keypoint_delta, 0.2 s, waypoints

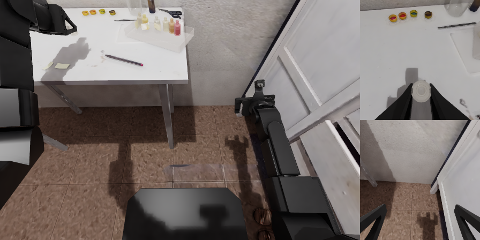R 300 500 400, 9 51 85, 99 -16 -1, 99. L -360 255 502, 11 66 75, 99 -1 -13, 24. Base. Camera 321, 0 86 51, 100 0 0

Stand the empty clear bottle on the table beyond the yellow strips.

R500500500500500500500500500 L470499493482499505509498500
